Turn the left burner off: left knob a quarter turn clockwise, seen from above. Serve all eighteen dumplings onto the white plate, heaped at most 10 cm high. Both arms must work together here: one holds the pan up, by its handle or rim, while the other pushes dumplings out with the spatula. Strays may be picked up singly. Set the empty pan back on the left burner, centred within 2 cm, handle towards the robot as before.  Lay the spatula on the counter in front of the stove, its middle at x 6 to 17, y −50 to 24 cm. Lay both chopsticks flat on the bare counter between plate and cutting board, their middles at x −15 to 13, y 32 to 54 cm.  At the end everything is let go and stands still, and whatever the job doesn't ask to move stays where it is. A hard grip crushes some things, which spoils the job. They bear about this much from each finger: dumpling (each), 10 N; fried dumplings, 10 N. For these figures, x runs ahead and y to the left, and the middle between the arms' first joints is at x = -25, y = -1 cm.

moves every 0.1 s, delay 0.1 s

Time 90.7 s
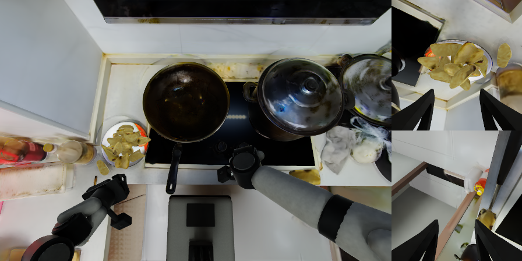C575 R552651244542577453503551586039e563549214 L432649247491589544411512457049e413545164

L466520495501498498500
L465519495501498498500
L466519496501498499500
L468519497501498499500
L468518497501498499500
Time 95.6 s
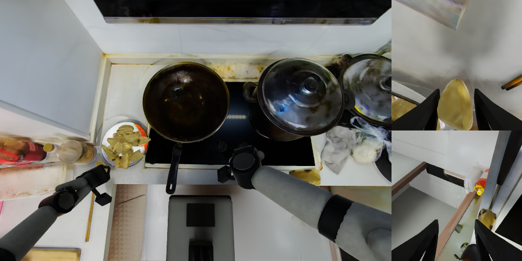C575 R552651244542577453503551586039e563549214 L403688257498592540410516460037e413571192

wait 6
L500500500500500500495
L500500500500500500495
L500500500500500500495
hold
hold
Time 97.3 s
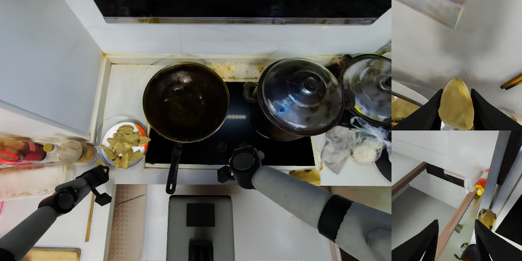C575 R552651244542577453503551586039e563549214 L403688257498592540410516460029e413571192

L500500500500500500509
hold
hold
L500496499
L500493498
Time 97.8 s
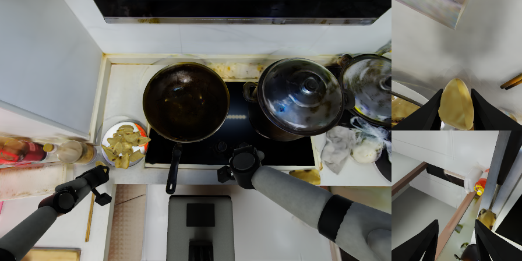C575 R552651244542577453503551586039e563549214 L403688257498592540410516460029e413570191

L500485496
L499479493
L498471492
L498466492
L499463491
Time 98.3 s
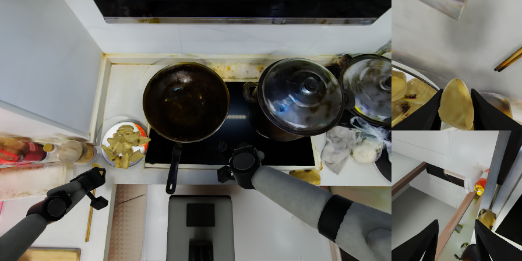C575 R552651244542577453503551586039e563549214 L403677254498591541410516460029e411563186

L499463491
L498478494
L499491498
L502501498
L501502498
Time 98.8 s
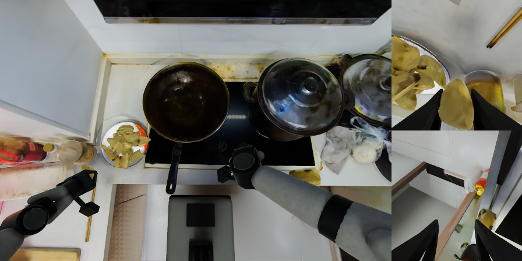C575 R552651244542577453503551586039e563549214 L402667252497591542410516459029e411556179

L502502498
L501501499
L501501498
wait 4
L509498503498497499500
L517496506496493498500
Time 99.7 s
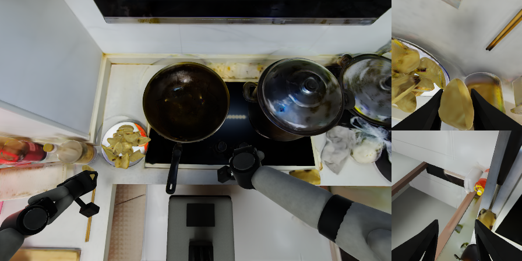C575 R552651244542577453503551586039e563549214 L403668251496592539411514458029e411555179

L529493511495490497500
L534489516495488496500
L529490513496490497500
L528492513495489497500
L529492515493486497500
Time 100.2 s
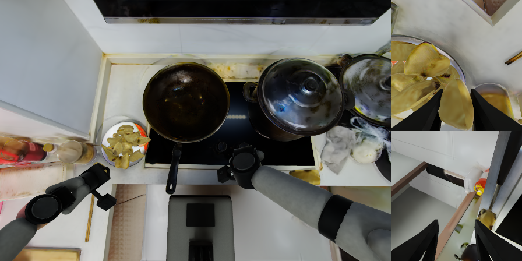C575 R552651244542577453503551586039e563549214 L416666254495596527421513440029e412555182

L525492515496490497500
L526494518496490497500
L524497520494485498500
L520498517496489498500
L521500519496490497500
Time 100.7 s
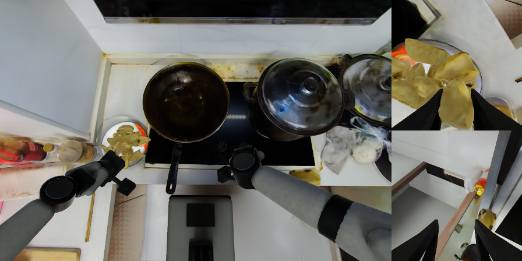C575 R552651244542577453503551586039e563549214 L431663264496598518435511425029e415556189

L518504521492485497500
L514504517494489498500
L521503520496490497500
L517506523493485497500
L513507517495489498500
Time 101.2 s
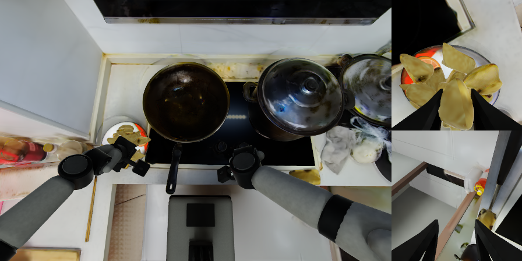C575 R552651244542577453503551586039e563549214 L438665272498600505454503411029e418561198

L514509513497494498500e505516513
L509514511496492498500e505519513
L506522508496493499500
L504524503498496500500
L501523500
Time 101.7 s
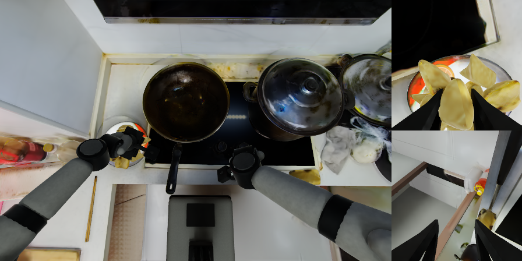C575 R552651244542577453503551586039e563549214 L443672277500600500462500408029e422569205

L498520501
L498514503
L499511503
L498507502
L498505501
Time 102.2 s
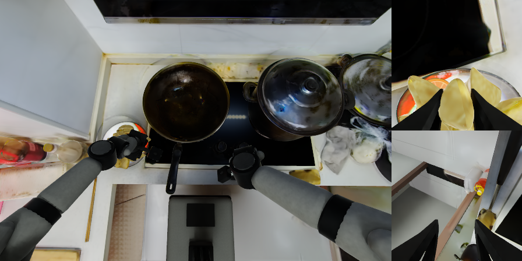C575 R552651244542577453503551586039e563549214 L443678277500600500463500407029e423574207

L498503501500499500514
L498503501500499500512
L497503499500499500507
L497503499
L498502499
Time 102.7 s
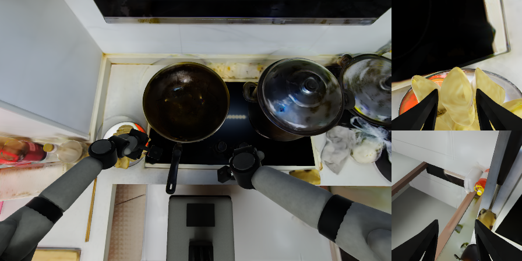C575 R552651244542577453503551586039e563549214 L444678278500600500463500407041e423574207

L499502499
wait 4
L499493499
L500485499
L498475500500498500500
L499468502501497499500
L498460505502492496500
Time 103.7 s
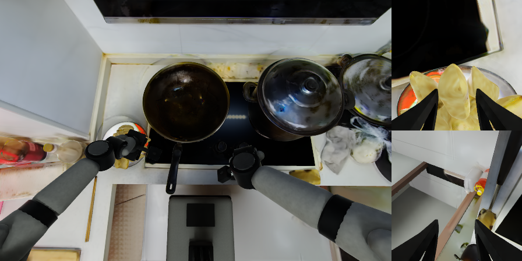C575 R552651244542577453503551586039e563549214 L443673277501600500465501406041e422571205

L496457503501487494500
L487467502501483493515
L482477503502483492515
L478488501501482492509
L478494500501482491500
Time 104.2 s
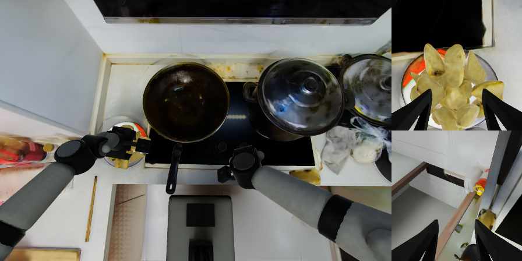C575 R552651244542577453503551586039e563549214 L437661276514599502490503401055e417565199

L478496500501482491500e488503487
L476496500501481491500
L474496498501481492500
L478496499501482491500
L479497499501483492500
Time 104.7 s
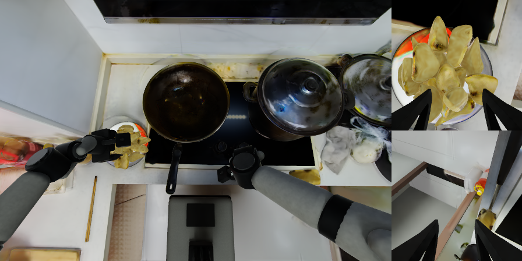C575 R552651244542577453503551586039e563549214 L428661275528595509521503402055e413566194

L479494502502485494500
L483495501501488495500
L492495502501493497500
L493495503501494497500
L494494503501494497500
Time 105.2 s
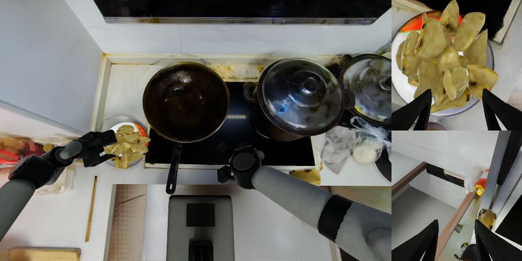C575 R552651244542577453503551586039e563549214 L421661275534593515538501408055e411566191

L492495503501494497500
L492495502501494498500
L493495503502495498500
L494494503502495497500
L494494503501495497500
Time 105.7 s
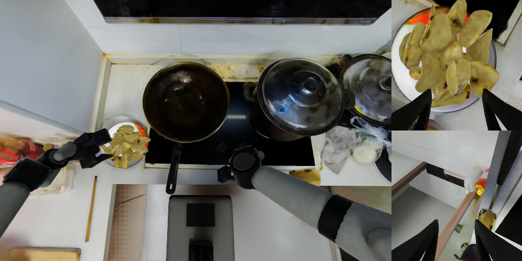C575 R552651244542577453503551586039e563549214 L418661274536592518546499411055e410566190

L495494504501497498500
L499494504
L501495503
L502495503
L501494503
L502494503
L501495503
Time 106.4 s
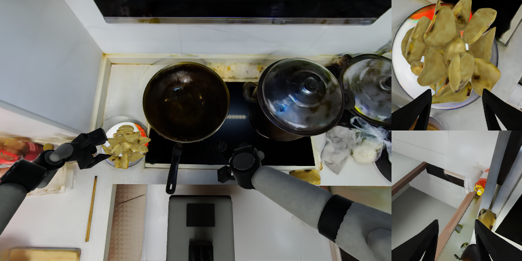C575 R552651244542577453503551586039e563549214 L416661274536591519549499413055e410567189

L501496503
L501497502
L501498502
hold
hold
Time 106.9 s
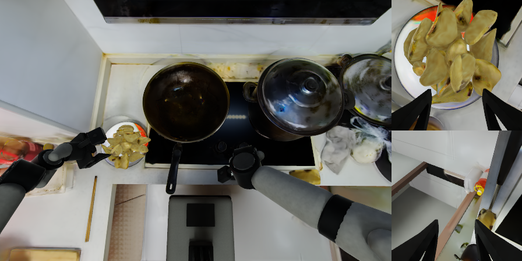C575 R552651244542577453503551586039e563549214 L416660275537591520549499413055e410566189

hold
L504505499502499502495
L508510497504498503495
L511515496504497503495
L508520494503497503500
L504520496501498502500
L503519497
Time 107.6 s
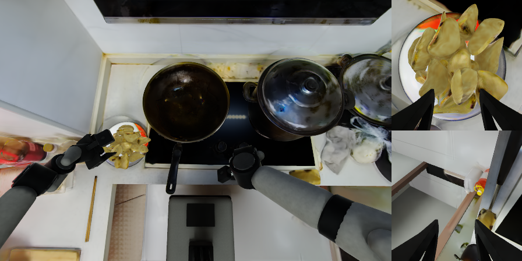C575 R552651244542577453503551586039e563549214 L421664275533590529551509415049e410568189

L504517501
L504517501
L504515501
L503514502
L501509501
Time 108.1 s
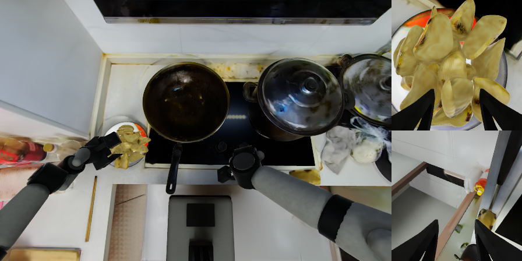C575 R552651244542577453503551586039e563549214 L423671276533590528552507415049e410571191

L500506499
L499504498500500501495
L498504498500500501495
L498504498
L500503498
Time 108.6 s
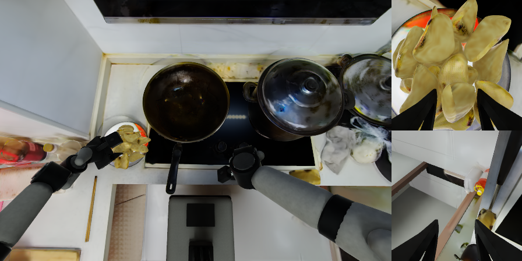C575 R552651244542577453503551586039e563549214 L423672276533590528552507415043e410572192

L500502499
hold
L500501500500500500495
L500500500500500500495
hold
hold
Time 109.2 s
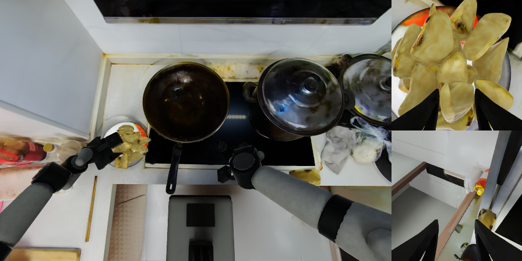C575 R552651244542577453503551586039e563549214 L423672276533590528552508415038e410572192

hold
hold
L500500500500500500495
L500500500500500500495
hold
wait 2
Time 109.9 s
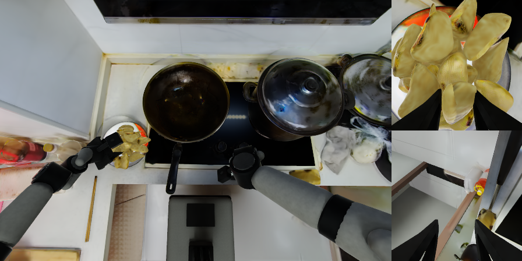C575 R552651244542577453503551586040e563549214 L423672276533590528552508415033e410572192

hold
L500500500500500500495
L500500500500500500495
hold
hold
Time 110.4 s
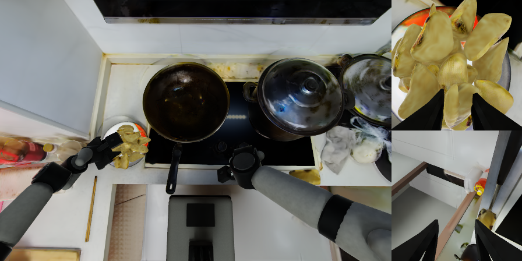C575 R552651244542577453503551586040e563549214 L423672276533590528552508415028e410572192

hold
hold
hold
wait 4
L500499500500500500495
L500499500500500500495
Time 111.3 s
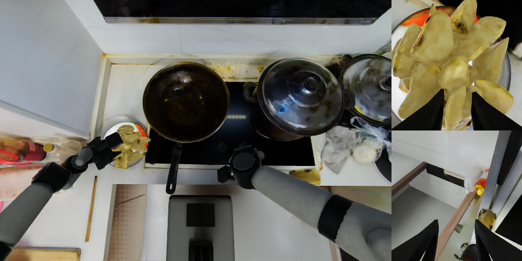C575 R552651244542577453503551586040e563549214 L423672276533590528552508415026e410572192

L499497499500500500495
L498494498500500500495
L496490497499500501495
L493484497499501501495
L492485496497505504495
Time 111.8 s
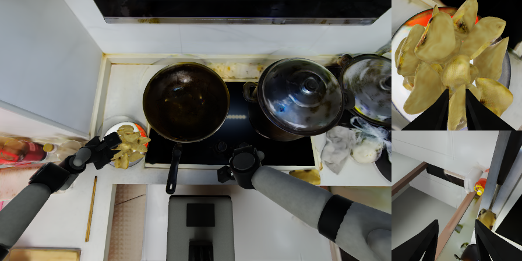C575 R552651244542577453503551586040e563549214 L422669276532591528551508414016e410570191

L490488495495509508495
L491490496494512510495
L493490497493514510495
L494491498493514510495
L492491498493514511500
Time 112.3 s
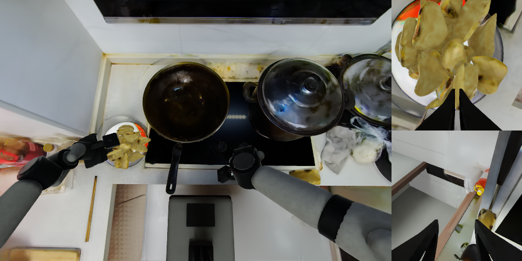C575 R552651244542577453503551586040e563549214 L418664274521597513531506405000e411566192

L493491498493514511500
L494490498493514510500
L498493499496509505500
L500496500499503502500
L500500498
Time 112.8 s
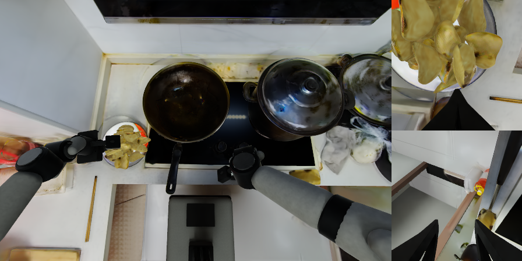C575 R552651244542577453503551586040e563549214 L415661273509600503514501401000e413564194

hold
hold
hold
L499495497500503501540
L499492494500506503540
L500484488502511505540
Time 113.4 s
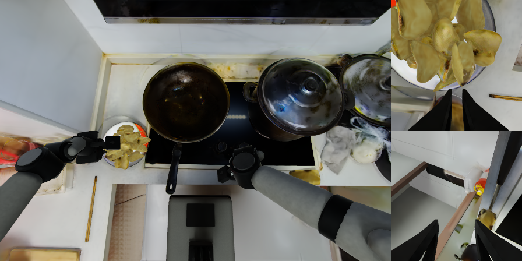C575 R552651244542577453503551586040e563549214 L415660272506600502510502401031e413562192

L500479484503515506540
L498477484503516507536
L496478486504516508521
L499483486504516507507
L499486485504516507500
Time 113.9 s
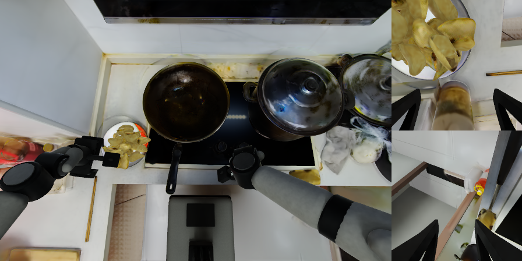C575 R552651244542577453503551586040e563549214 L415651264494600506481505402079e412555184

L498490485504516507500
L499492485503516507500
L500493484503516507500
L501493484504516507500
L500493484504516507500
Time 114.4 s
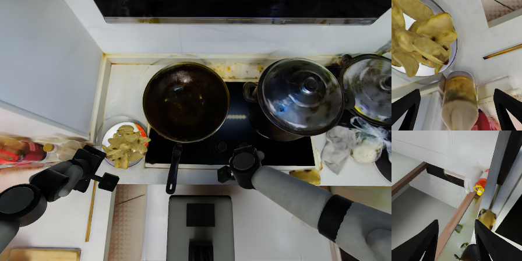C575 R552651244542577453503551586040e563549214 L415648256483598514453505412080e411550175

L499493485503516507500
L500494491502509504500
L500495493502508503500
L501496491502510503500
L501497489502510503500
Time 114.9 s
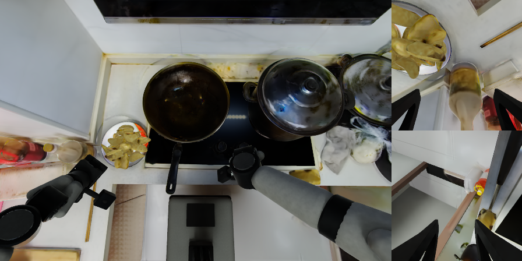C575 R552651244542577453503551586040e563549214 L414646251478595522435502424080e411547168

L500497494501505502500
L501497496501505502500
L501498495501506502500
L501498492501506502500
L500498493501505502500
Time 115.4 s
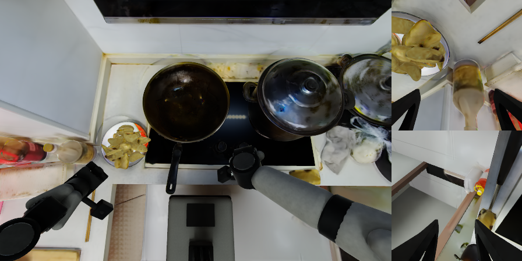C575 R552651244542577453503551586040e563549214 L414645248476593526427500431080e411546164

L502497494501506502500
L502498495501505501500
L501499496
L500499498
hold
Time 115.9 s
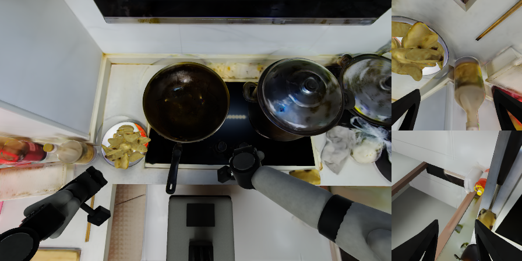C575 R552651244542577453503551586040e563549214 L414644246475592529424499435080e412546161

hold
L502500499
L502500499
hold
hold
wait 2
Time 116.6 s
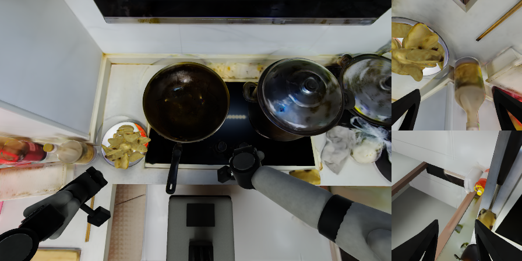C575 R552651244542577453503551586040e563549214 L414644246475593529423500436080e412546161

hold
hold
hold
hold
hold
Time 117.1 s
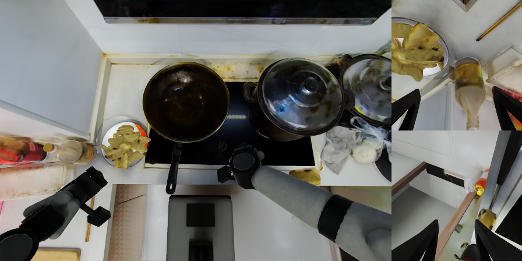C575 R552651244542577453503551586040e563549214 L414644246476593529423500436080e412546161

hold
hold
hold
hold
hold
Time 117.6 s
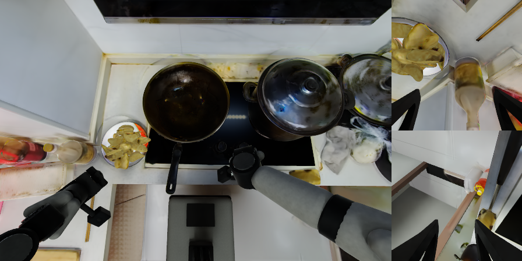C575 R552651244542577453503551586040e563549214 L414644246476593529423500436080e412546161

done
